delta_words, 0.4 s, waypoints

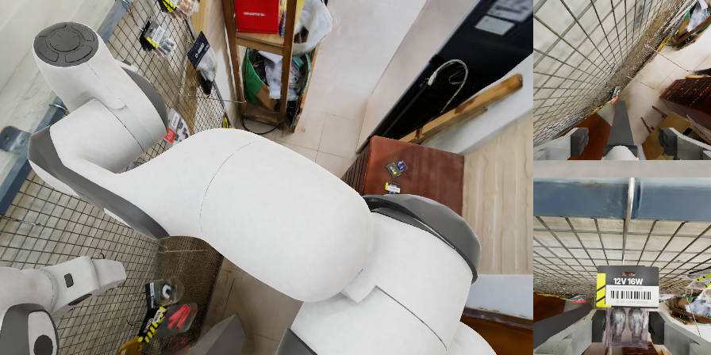R -327 533 288, -31 94 10, 27 -1 96, 41. L -361 617 -44, 3 100 -4, 88 -1 47, 78. Camera 1108, 0 95 32, 100 0 0

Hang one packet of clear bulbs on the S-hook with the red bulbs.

R right 5 down 4 tipaway 1 ccw 2 tipright 3 close 1
